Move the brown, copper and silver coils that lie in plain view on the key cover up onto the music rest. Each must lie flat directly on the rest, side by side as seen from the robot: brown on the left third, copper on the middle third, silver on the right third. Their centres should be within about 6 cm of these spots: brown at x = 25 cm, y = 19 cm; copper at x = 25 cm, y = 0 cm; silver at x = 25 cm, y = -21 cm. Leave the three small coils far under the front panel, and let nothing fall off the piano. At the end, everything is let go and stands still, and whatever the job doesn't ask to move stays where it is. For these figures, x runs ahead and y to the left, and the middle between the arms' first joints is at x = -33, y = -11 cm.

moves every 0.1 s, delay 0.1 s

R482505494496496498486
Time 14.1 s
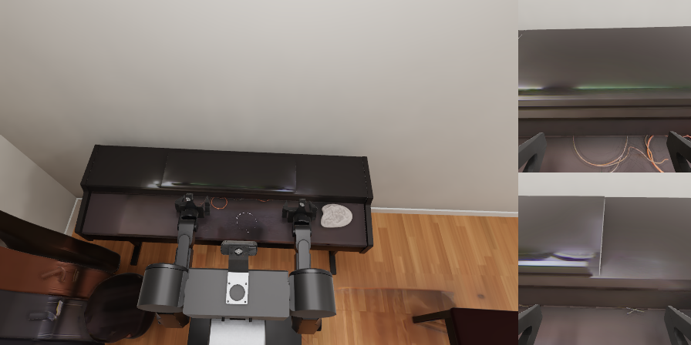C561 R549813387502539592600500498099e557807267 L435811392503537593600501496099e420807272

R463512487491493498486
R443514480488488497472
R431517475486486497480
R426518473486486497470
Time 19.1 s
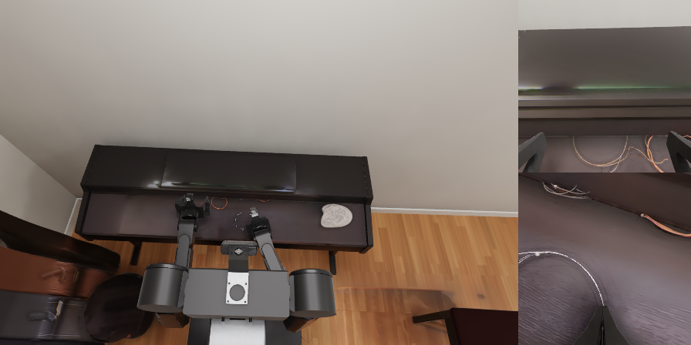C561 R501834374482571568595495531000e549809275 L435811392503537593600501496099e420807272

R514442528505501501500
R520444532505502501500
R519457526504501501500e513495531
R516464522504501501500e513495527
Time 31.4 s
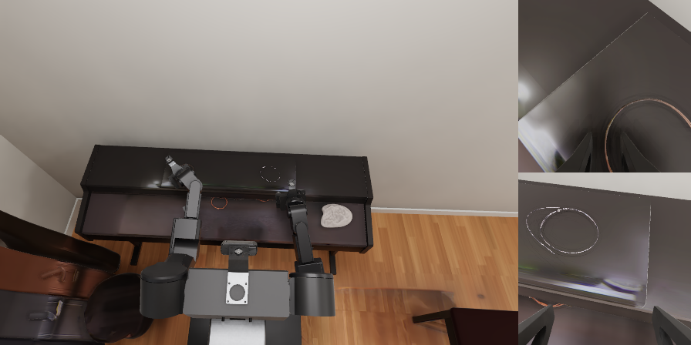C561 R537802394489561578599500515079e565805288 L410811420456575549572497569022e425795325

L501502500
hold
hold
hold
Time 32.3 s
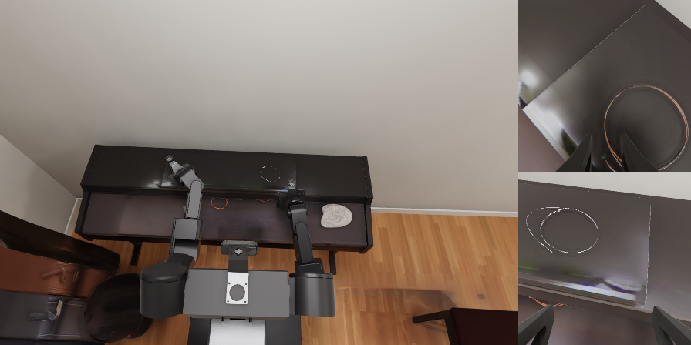C561 R537802394489561578599500515079e565805288 L414805416459578548573496568023e425796322

L530509437506517505505
L541520449507518504500e509525429
L552528472507518502500e519517448
L559538485506517500500
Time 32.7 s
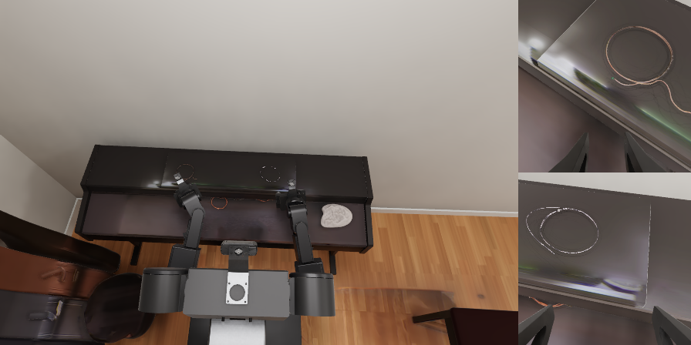C561 R537802394489561578599500515079e565805288 L425808397468569564587495549028e423805300

L554546493502515502500
L545551493499512502500
L532545494498507501500
L521538494496502501500
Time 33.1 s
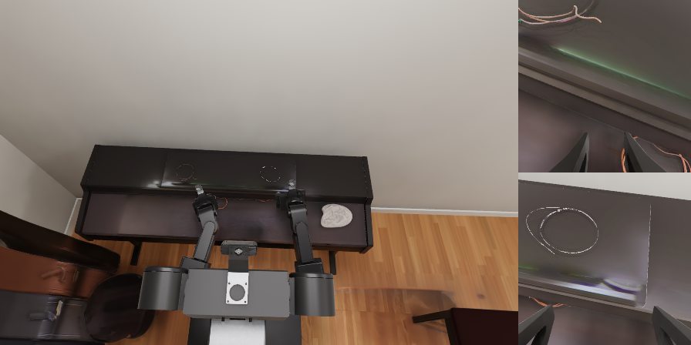C561 R537802394489561578599500515079e565805288 L444822396480563575595493532028e429808291

L511523495
L506512495
L501504496e494500499
L501503497e494500499
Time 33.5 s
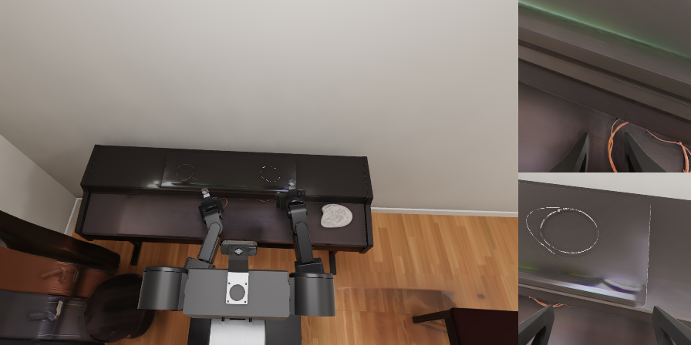C561 R537802394489561578599500515079e565805288 L448829395480565573595493532028e433808290

L501502498
L497502497
L498502498
L499502498
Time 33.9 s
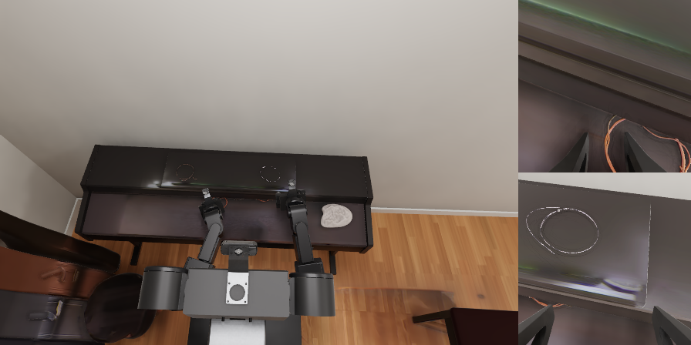C561 R537802394489561578599500515079e565805288 L449829395481566573595493531028e432808290

L501502498
L500502498
L500502498
L499501498
hold
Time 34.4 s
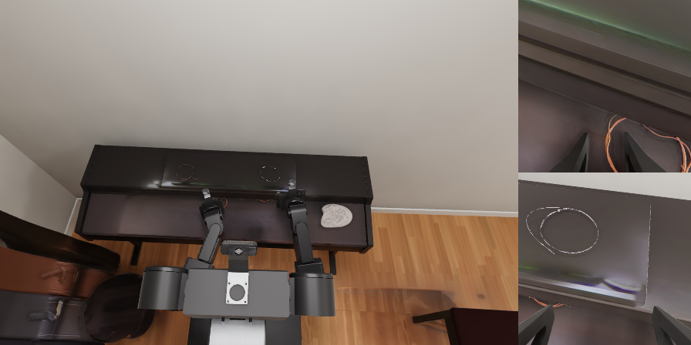C561 R537802394489561578599500515079e565805288 L449829395481566573595494531028e432808290

hold
hold
L501502499
L501505498
L501507497
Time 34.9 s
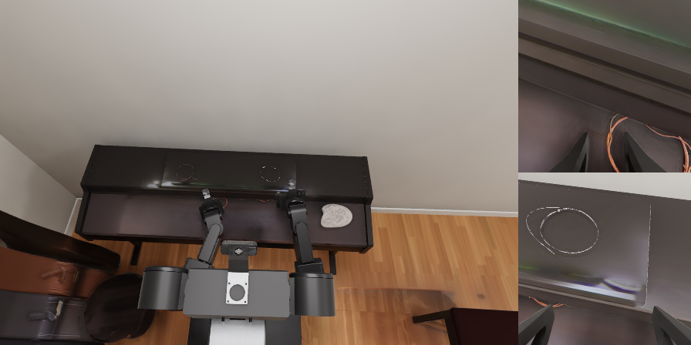C561 R537802394489561578599500515079e565805288 L449830395480565573595494531028e431808290

L502509498
L502509499e494499501
L502509499e493499502
L500507501
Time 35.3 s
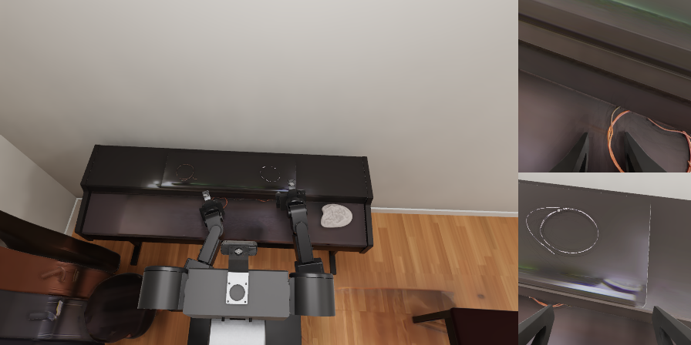C561 R537802394489561578599500515079e565805288 L449832394480565573595493531028e431808289

L499507501
L501507501
L501508501
L500500500500500500500
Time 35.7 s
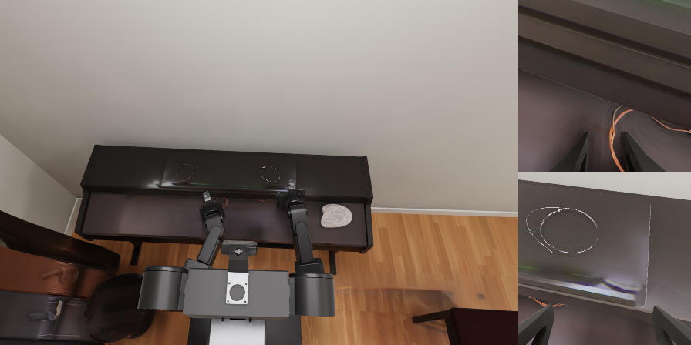C561 R537802394489561578599500515079e565805288 L449834394480564574595494531029e430808289

L500500500
hold
hold
L500500500500500500471
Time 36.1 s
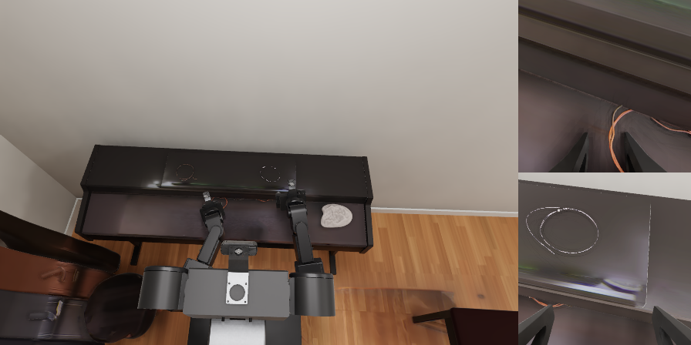C561 R537802394489561578599500515079e565805288 L449834394480564574595494531029e430808289

L500500500500500500471
L501500501500500500485
L501501500
hold
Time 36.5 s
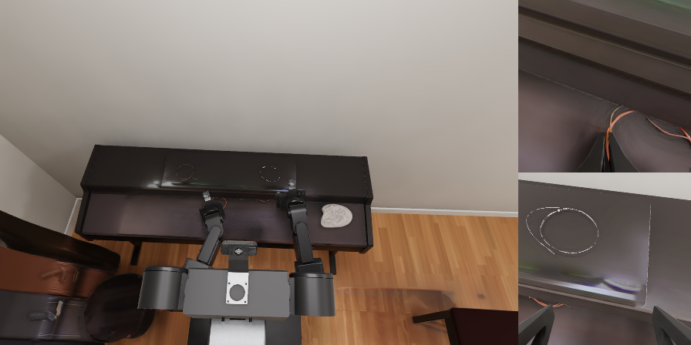C561 R537802394489561578599500515079e565805288 L449834394480564574595494531003e430808289

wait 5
L499501496
L499501493
L500496486
L502490481
L503474485
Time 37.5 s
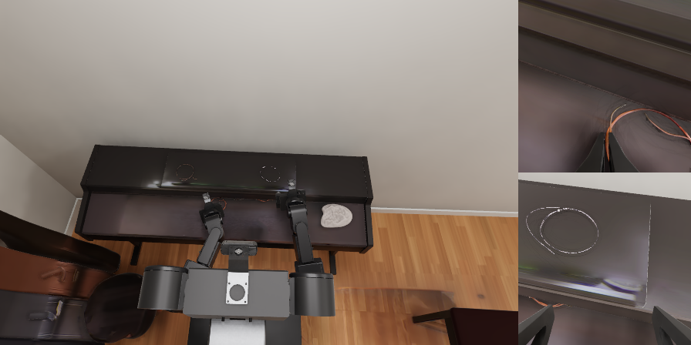C561 R537802394489561578599500515079e565805288 L448834391479565573595495531003e429808287

L502457494503501499497
L502441504506501499497
L503437506505501499497
L504443512506501498497e494496524
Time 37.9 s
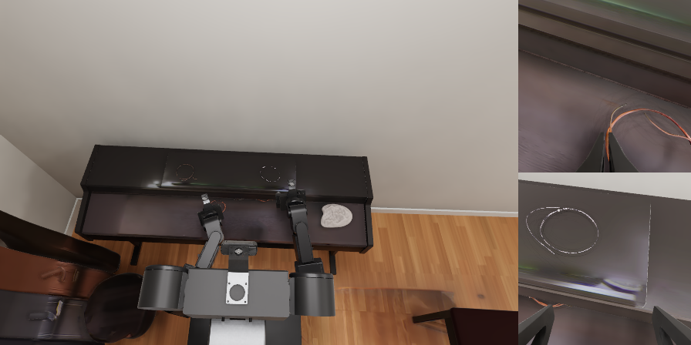C561 R537802394489561578599500515079e565805288 L449823385479568570595497531003e428808286

L503450515507500499497
L501470510504500500497
L503483506504501499497
L502490503503501499497
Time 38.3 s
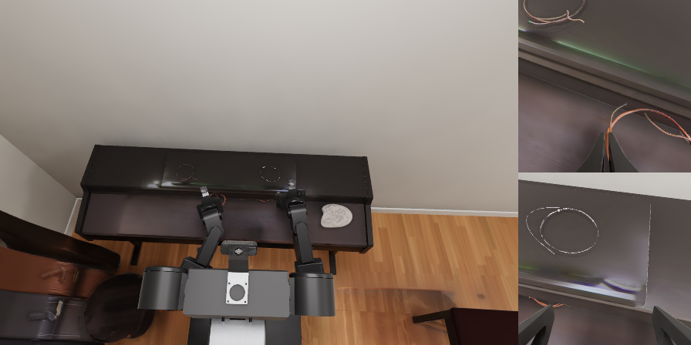C561 R537802394489561578599500515079e565805288 L449811388479566572595496532003e427808292

L502490503
L501491503
L501491503
L501492503
L500494502
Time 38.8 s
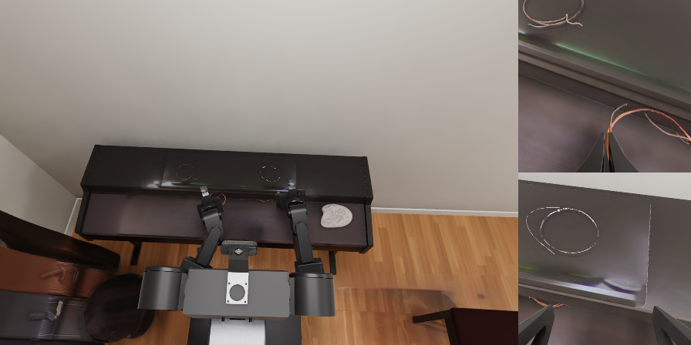C561 R537802394489561578599500515079e565805288 L450810388480565573595495531003e427808292

L500496502
hold
hold
hold
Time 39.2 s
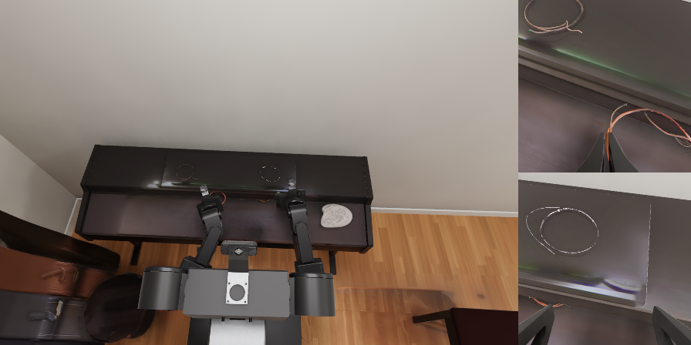C561 R537802394489561578599500515079e565805288 L450809389480565574595494531003e428807294

L504499518497500500497
L508498537494500500497
L511495559493499501497
L515499565490499500497
L513509558490499500497
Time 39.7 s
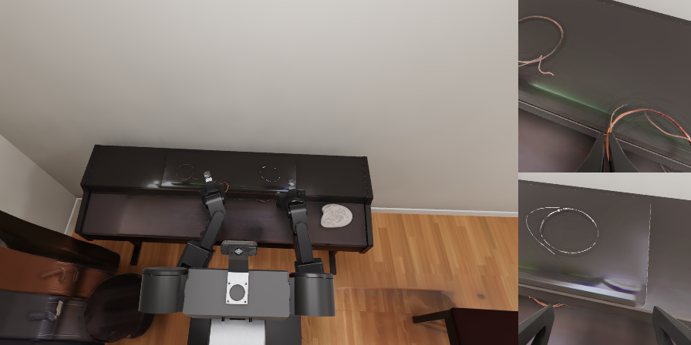C561 R537802394489561578599500515079e565805288 L454805405480569570595497530003e431803309

L509515549491499501497
L506525529492499501497
L505529516495499500497
L503523504496499499497e498496506
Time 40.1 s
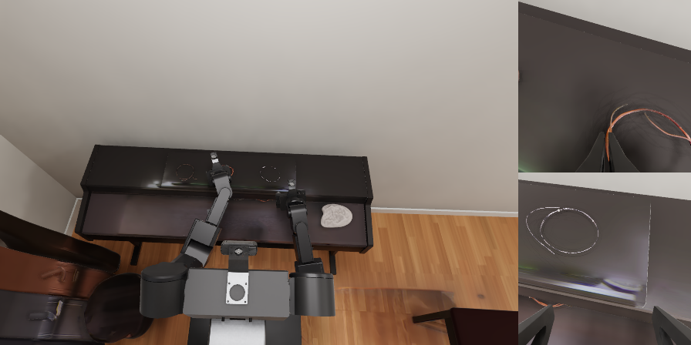C561 R537802394489561578599500515079e565805288 L457807423479573565595500531003e437796326

L502516499496499499497e494497504
L500504501499501502521
L497503501500500501521
L498504499499500501516
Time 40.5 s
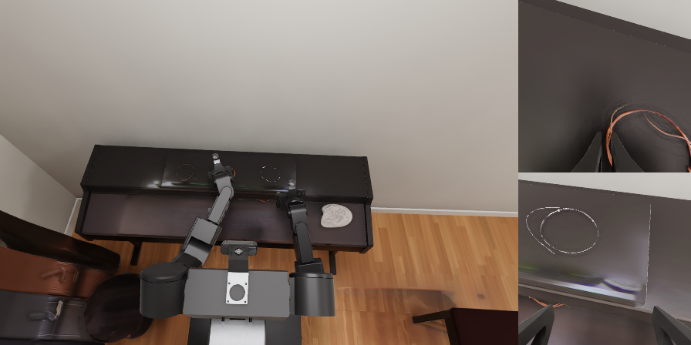C561 R537802394489561578599500515079e565805288 L459811423480575563595499531014e436795328

L499505498
L499504499
L499504499
L499504499
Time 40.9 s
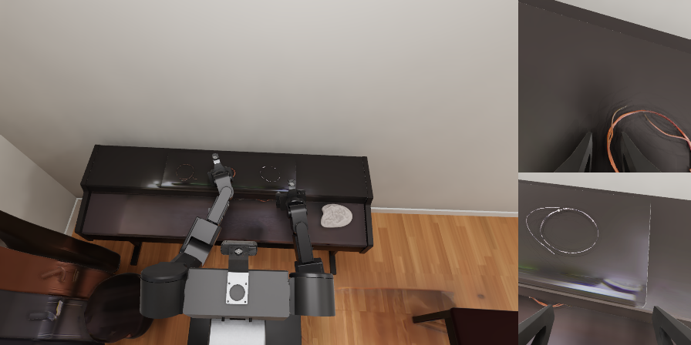C561 R537802394489561578599500515079e565805288 L459812423480575563595499531023e436795328

L499503499
hold
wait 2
L499486494
L498472489
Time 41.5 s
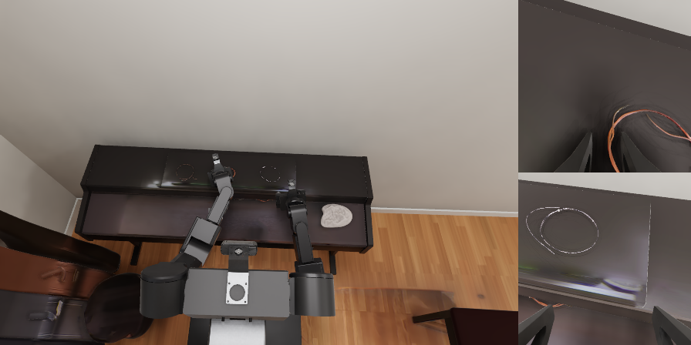C561 R537802394489561578599500515079e565805288 L458812422480576561595501531023e435795327

L493469472508505501527
L489476455514510501527
L486494441512510501535
L488501444509509501522
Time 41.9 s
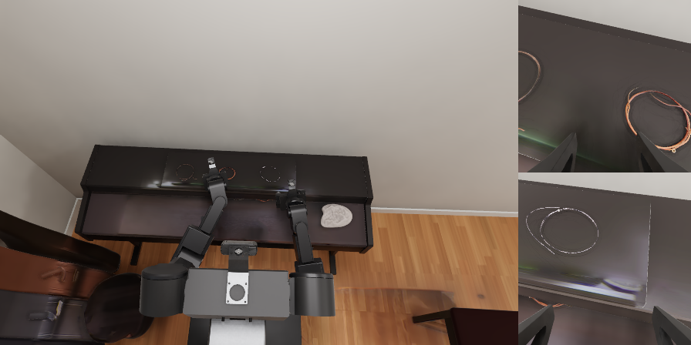C561 R537802394489561578599500515079e565805288 L454803411482569570597501524053e427798319

L495493461509508500521
L497490472508506500511
L500494484503503500505
L502498491
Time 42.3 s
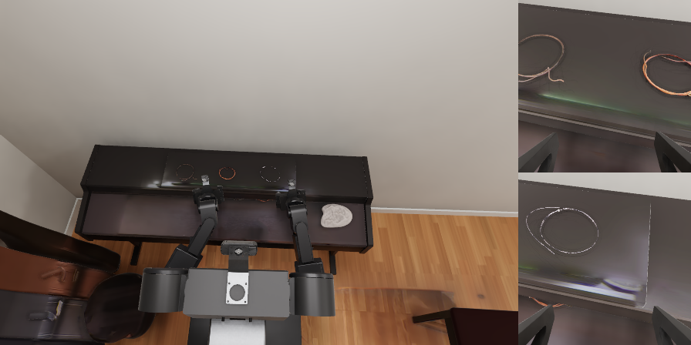C561 R537802394489561578599500515079e565805288 L449803397487562578599501516079e417803303

L503497498
L503497498
L503497498
L503498498
L503499498
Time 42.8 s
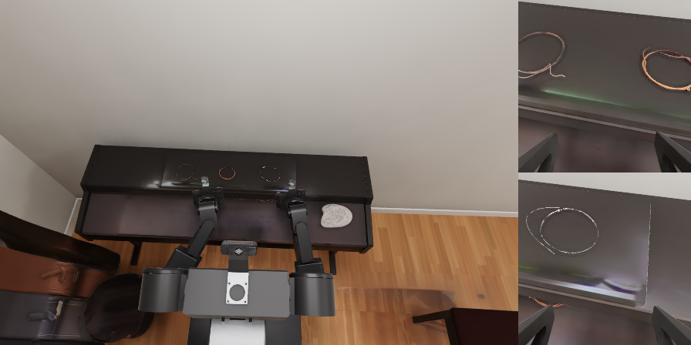C561 R537802394489561578599500515079e565805288 L450803397488562578599500515079e416803302

L502500498
L501501498
L500502499
L500501499
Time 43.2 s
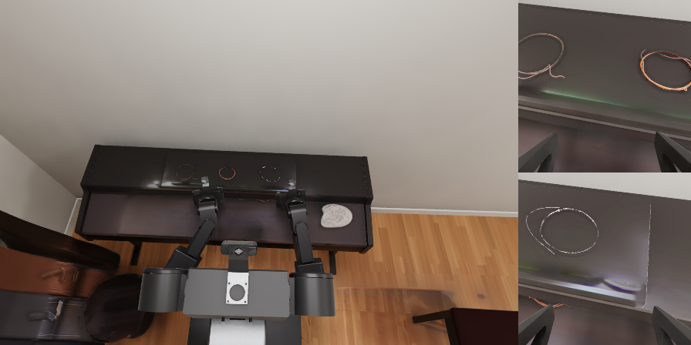C561 R537802394489561578599500515079e565805288 L450802396488562578599500515079e416803302

hold
hold
hold
hold
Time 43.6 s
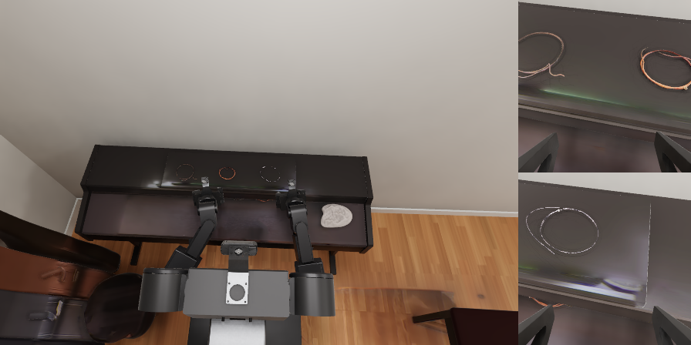C561 R537802394489561578599500515079e565805288 L450803396488562578599500515079e416803301

hold
hold
hold
hold
